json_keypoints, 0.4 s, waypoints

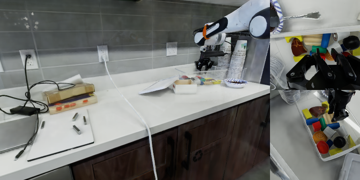R 770 -311 89, 13 -8 -99, 43 90 -2, 40. Camera 43 627 329, 85 -42 -32, -45 -89 -4
{"arm": {"points": [754.2, -301.2, 208.0, 757.3, -338.2, 90.0, 783.0, -284.0, 88.9]}}

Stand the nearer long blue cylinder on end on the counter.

{"arm": {"points": [770.0, -294.5, 209.3, 775.0, -336.0, 93.0, 803.5, -284.2, 90.8]}}
